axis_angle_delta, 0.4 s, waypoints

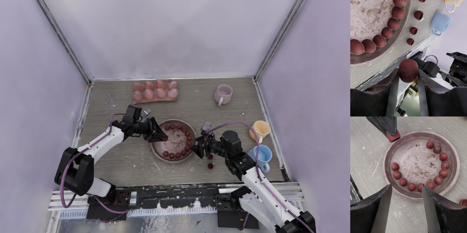R 225 -91 197, 46 82 -35, 85 -52 -11, 49. L 270 61 155, 20 -78 -60, 23 -55 80, 29. Camera -105 -13 1002, 50 2 -86, 5 -100 0

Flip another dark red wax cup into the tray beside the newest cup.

right position: -2.4 -4.7 -5.5; rotation: -0.75 0.61 -0.26 24.4; gripper: 5.0
left position: -0.7 1.1 -3.2; rotation: 0.86 0.19 0.48 22.5; gripper: 2.3
